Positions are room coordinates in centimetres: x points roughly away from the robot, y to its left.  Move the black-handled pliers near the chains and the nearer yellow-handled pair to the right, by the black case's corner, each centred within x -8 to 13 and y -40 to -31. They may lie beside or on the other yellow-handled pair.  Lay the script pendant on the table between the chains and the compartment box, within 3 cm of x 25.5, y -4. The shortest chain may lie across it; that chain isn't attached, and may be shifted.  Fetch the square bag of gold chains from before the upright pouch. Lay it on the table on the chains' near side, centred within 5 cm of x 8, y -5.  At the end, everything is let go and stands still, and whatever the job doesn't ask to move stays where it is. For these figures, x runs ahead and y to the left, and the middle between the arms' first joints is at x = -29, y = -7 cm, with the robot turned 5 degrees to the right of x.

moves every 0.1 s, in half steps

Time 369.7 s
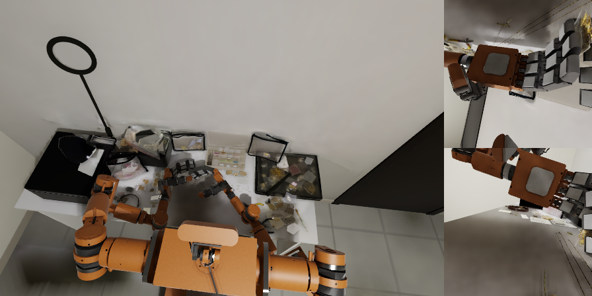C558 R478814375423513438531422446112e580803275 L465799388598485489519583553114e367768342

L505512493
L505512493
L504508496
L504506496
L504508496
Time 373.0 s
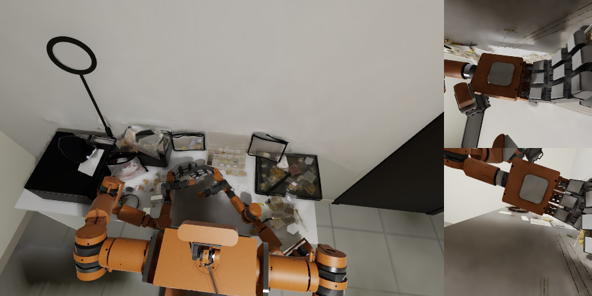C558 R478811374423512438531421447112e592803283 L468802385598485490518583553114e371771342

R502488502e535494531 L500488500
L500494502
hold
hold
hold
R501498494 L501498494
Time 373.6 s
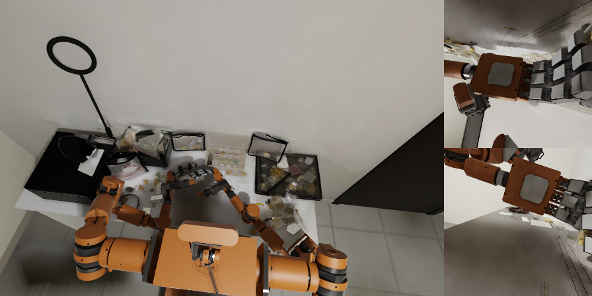C558 R477810374423513438530421446112e596803286 L469801385598485490518583553114e371771342

R503496488498502500500 L503496488
R506498479 L506498479498502500500
R507500473500504498500 L508498475
R507500473 L508498475500504498500
R504498483 L504498483
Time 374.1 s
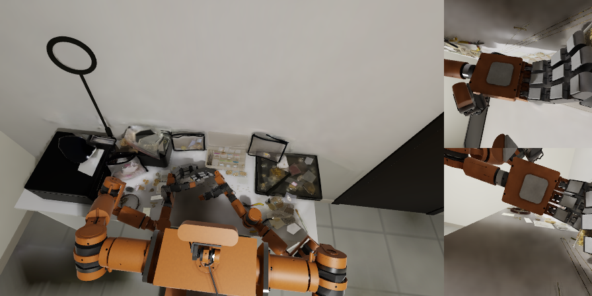C558 R479809369421514440528421446112e600803283 L470800380598484488520583553114e372772342

R504500483498502500500 L504500483
R506500475498504500500 L506498477498502500500
R507500471 L509500473e512502503
R507500471498504498500 L509500473500504498500e515502505
R506500475 L506498477
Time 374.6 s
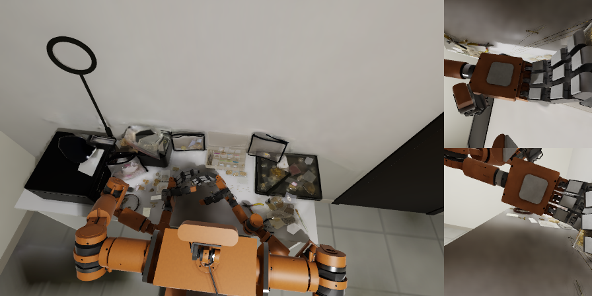C558 R480809362420513442526420446112e603804277 L472800374598483486522583551114e374773342

R506498475e501504466 L506500475498502500500
R507500473500502500500e498506460 L508498475498502500500
R507500471498504500500 L509500473500504498500
R507500471 L509498473
R507500473498504498500 L507498473498504500500
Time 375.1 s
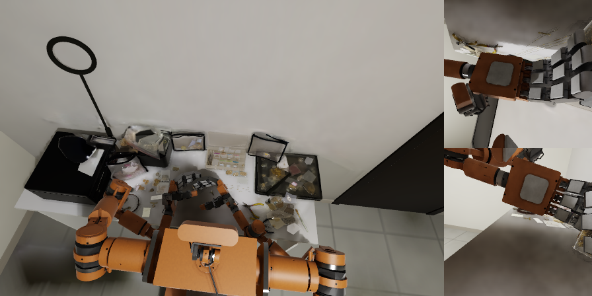C558 R482809355419514443524420446112e604805270 L474799367597482483524583550114e376775340

R506500475 L508500475
R506498475498502500500 L508500477500502498500
R507498473498504500500 L508498475500504498500e516502502
R507500471e498500458 L507498473e517500504
R507500471500504498500 L509498473498504500500
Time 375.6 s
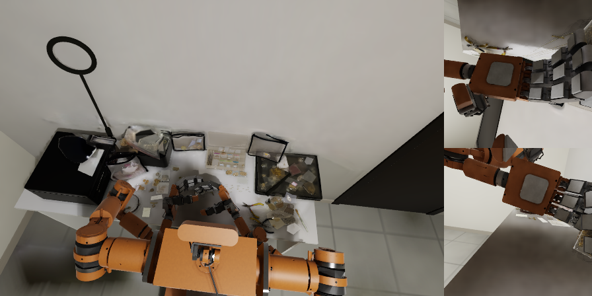C558 R484808348417513446522419446112e605805261 L476799360596482481525584548114e379777340

R507500473 L507500473
R507500471498502500500 L507500473498502498500
R504500481 L506500483
R504500483498502500500 L506500483500502500500
R506500477500504500500 L506498477500504498500
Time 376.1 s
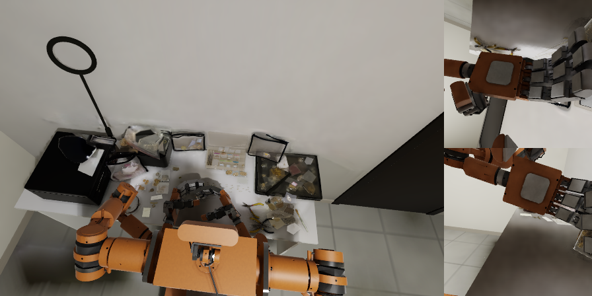C558 R485808342416513447521418447112e605805254 L478799355596481479527584547114e382779339

R507500473500504498500 L507500473e518504502
R507502471 L509502473500504500500e522504502
R507500471498504500500 L509500473
R506500475 L508498477498502498500
R506502475498502498500 L508500477
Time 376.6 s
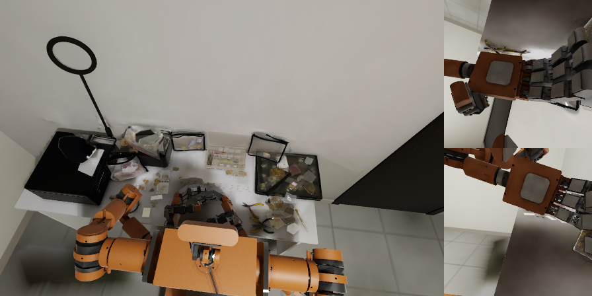C558 R487809335415513450518417447112e606803245 L480799348595480476529584545114e385780338

R507500473498504498500 L508502475498504500500
R507500473 L508500475
R506502475 L506500477500502498500
R506502479500502500500 L506500479500502498500
R505502485e493492473 L505500485e516500502
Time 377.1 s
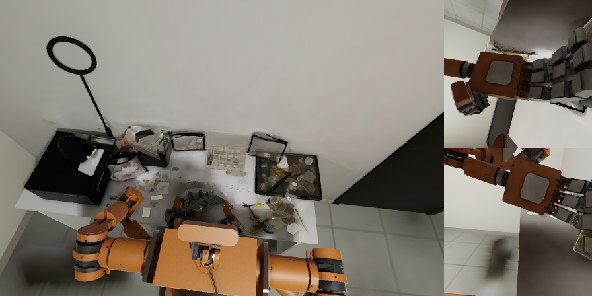C558 R489809329414513452517417447112e607801239 L482799342594479474531584544114e388783336

R503502488500502498500e493492475 L505502487500502500500e517498504
R502502484 L505504485
R505504485 L505504485498502500500
R505504487498502500500 L505502487
R503502488 L503502490
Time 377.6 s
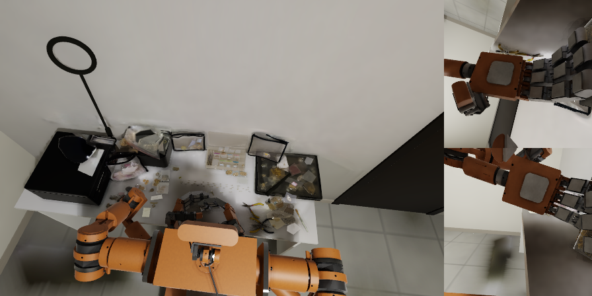C558 R489809326413513453516416447112e606800234 L483800339594479473531585543114e390783335

R501502490 L503502490500502498500
R501502492 L503502492
R501504492e494494484 L503502494
R501504492500502500500e492494483 L501504494e513498505
R501504494 L501506494e513496507
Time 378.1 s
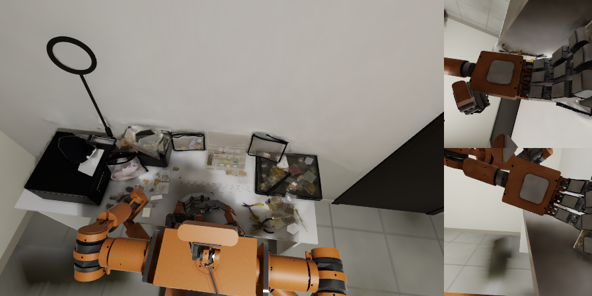C558 R490810323412513454515416447112e606799231 L484801337593478472533584542114e392784335

R502504496 L502504496
R502504496 L502502496
R502504496 L502504496
R500504498 L500504498
R500504500 L500504500
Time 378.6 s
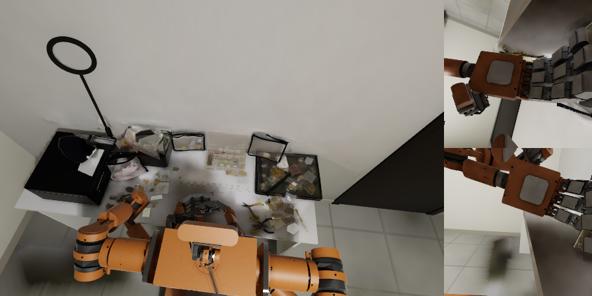C558 R490810323412512454516416447112e606798230 L484801336593478472533584543114e393784335

R500504500 L500504500
R500506500e493498493 L500506500
R500506500e493498493 L500506500e507494507
R500506500 L502504498e507494507
L502502500
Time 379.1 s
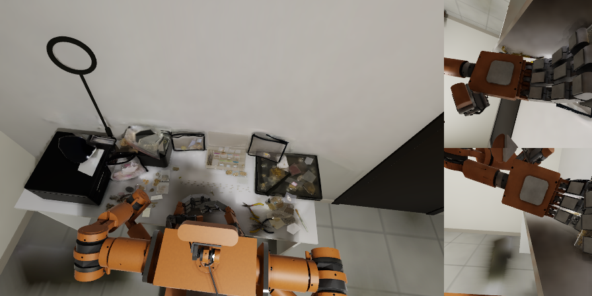C558 R490811323412513454516417447112e606798230 L484803336593477472533584543114e394784335

R500504500 L500504500
R500504500 L500506500
R502506500 L500504500
R500506500 L500504500
R500504500
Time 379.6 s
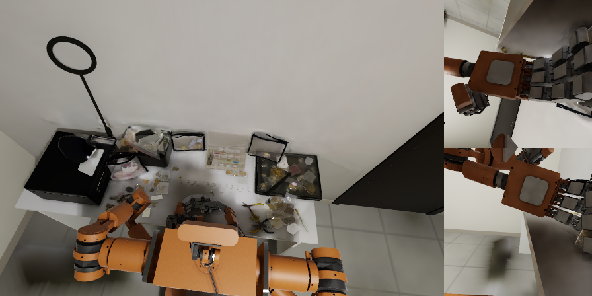C558 R490812323412512454516417447112e606798230 L484803336593477472533584543114e394784335

hold
hold
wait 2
L496502502
L495504507
L495506511
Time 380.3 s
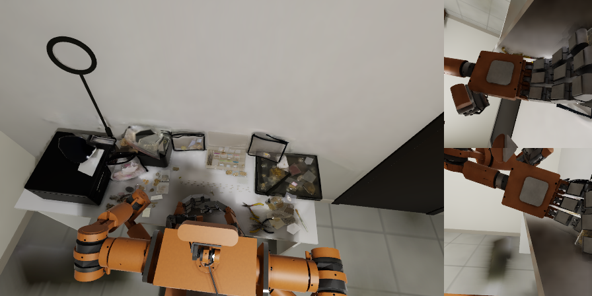C558 R490812323412512454516417447112e606798230 L484804336593477472534584542114e393784335

L493508511502502502500
L491508513
L491510513504500504500
L495506509
L497504506
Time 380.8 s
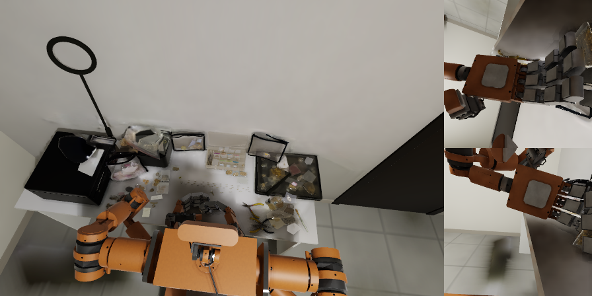C558 R490812323412512454516417447112e606798230 L482806339593479471533584544114e391783336

L495504509502500502500
L493506511
L493504511504500504500
L495504509506500503500
L495504509
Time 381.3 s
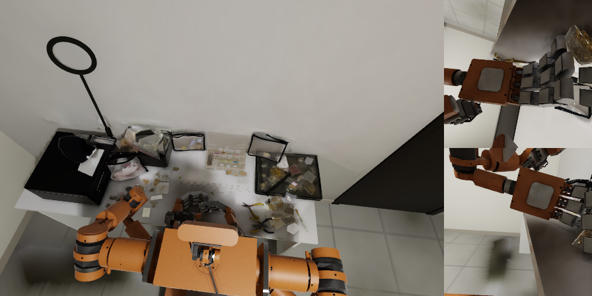C558 R490812323412512454516417447112e606798230 L481807341594482470531583546114e390782337

L495504507504500504500
L497502506507500505500e509494507
L497502506506500503500e511494507
L498500504
L498502502
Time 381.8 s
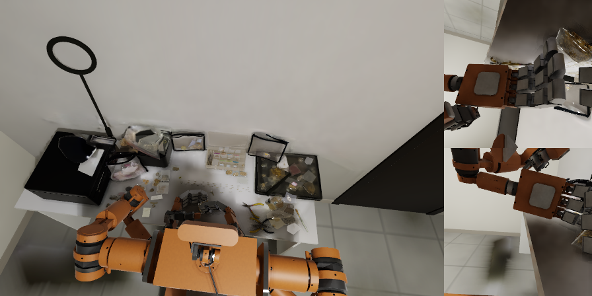C558 R490812323412512454516417447112e606798230 L479808342594486469528582550114e390781339

L498502504502500502500
L496502504504500502500
L496500504
L498500504502500502500
L496502504
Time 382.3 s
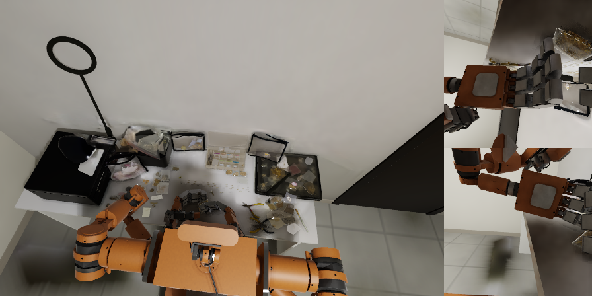C558 R490812323412512454516417447112e606798230 L479809343594488469528582551114e390780339

L496502504502498502500
L498500504
L498500504
L498500504502500500500
L498500504504500502500
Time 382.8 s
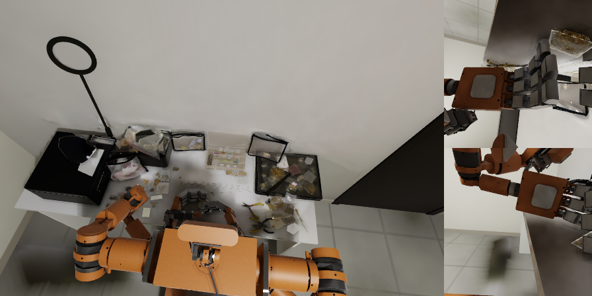C558 R490812323412512454516417447112e606798230 L479809344595489469526581553114e390780339

L496500504
L496500504
hold
hold
hold
